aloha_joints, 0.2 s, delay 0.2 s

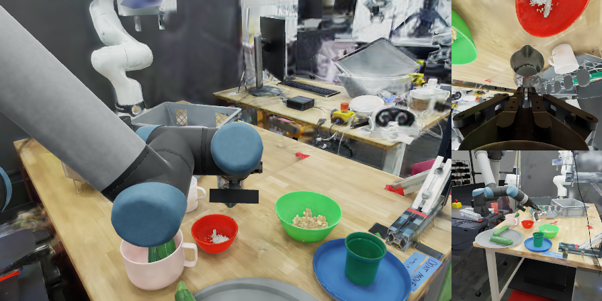R joints -220 -69 121 -137 -36 90, 582 -48 167, 48 66 -58, -77 64 8, 5. Camera 180 -547 521, 55 72 -42, 77 -63 -5
[-3.835, -1.208, 2.119, -2.399, -0.622, 1.567, 0.06]

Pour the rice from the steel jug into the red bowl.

[-3.711, -1.206, 2.181, -2.834, -0.834, 1.989, 0.00]
